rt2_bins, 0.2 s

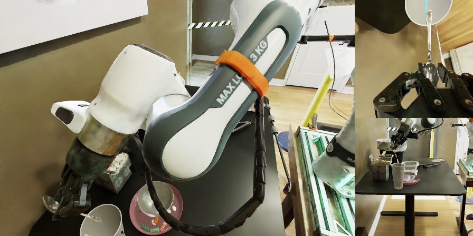R 636 486 302, 44 51 -74, -76 65 0, 34. Camera 345 556 642, 33 -73 -60, -92 -38 -4

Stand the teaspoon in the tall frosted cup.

0 125 125 104 132 124 128 254
